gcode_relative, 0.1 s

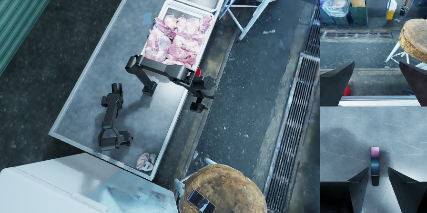R -175 -8 50, -40 -11 -91, -21 98 -2, 36. L 355 183 310, 75 0 -66, -1 -100 0, 86. Camera 197 -86 1082, -8 18 -98, 92 39 0

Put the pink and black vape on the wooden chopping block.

T1 G91 G1 X-0.7 Y-1.7 Z-2.5 A0.2 B0.0 C0.0 S45.8
